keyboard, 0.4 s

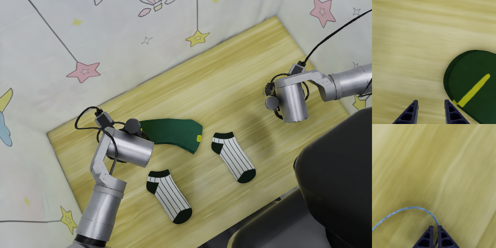R 344 972 371, 24 87 43, 88 -1 -48, 6. L -203 930 189, -24 93 27, 77 1 64, 27. Camera 1002, 0 97 26, 100 0 0

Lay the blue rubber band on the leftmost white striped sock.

R> r10 x6 L> a11 r2 w10 i1 q1 j1
